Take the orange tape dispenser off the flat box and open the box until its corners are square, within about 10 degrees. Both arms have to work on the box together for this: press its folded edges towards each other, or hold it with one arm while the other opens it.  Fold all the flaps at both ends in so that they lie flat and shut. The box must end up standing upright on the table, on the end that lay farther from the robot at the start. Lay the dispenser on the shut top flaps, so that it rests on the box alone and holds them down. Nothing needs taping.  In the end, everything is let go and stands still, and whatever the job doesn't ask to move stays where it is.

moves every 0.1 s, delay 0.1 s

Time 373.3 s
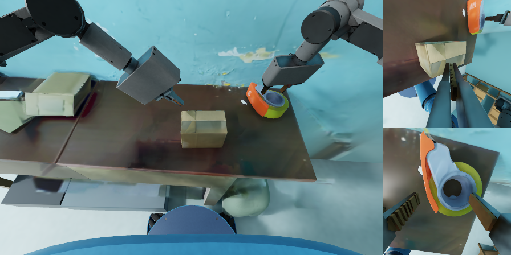C557 R573612362497598520599500514067 L491591331564577500577436499000 E500557

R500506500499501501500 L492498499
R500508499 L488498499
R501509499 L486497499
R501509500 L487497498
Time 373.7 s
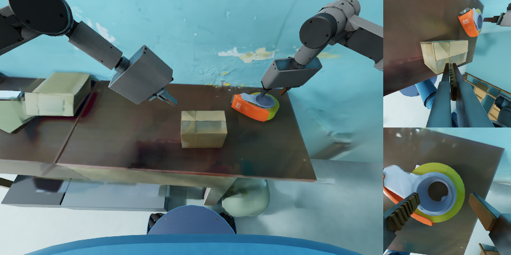C557 R574614362497598520599501513067 L486590330564577500577436499000 E500557

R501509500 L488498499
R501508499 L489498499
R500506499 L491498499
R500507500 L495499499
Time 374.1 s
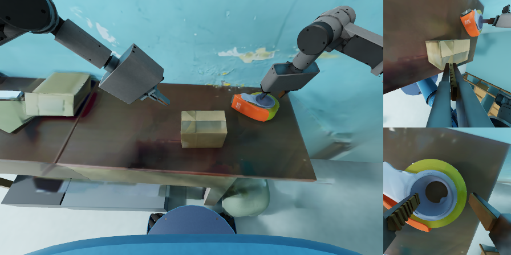C557 R574618362497598520599501513067 L481589329564577500577436499000 E500557

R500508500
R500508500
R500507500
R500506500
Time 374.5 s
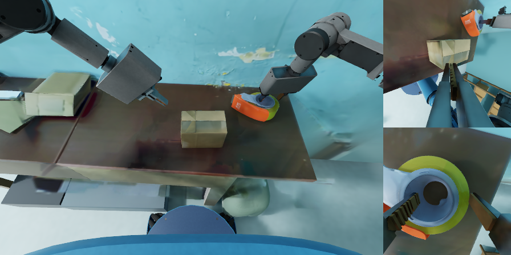C557 R574621362497598520599501513067 L481589329564577500577436499000 E500557

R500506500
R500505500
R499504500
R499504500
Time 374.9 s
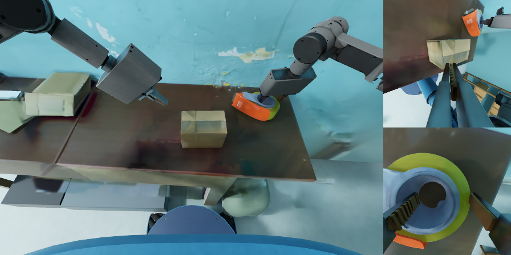C557 R575623362498598520599500512067 L481589329564577500577436499000 E500557

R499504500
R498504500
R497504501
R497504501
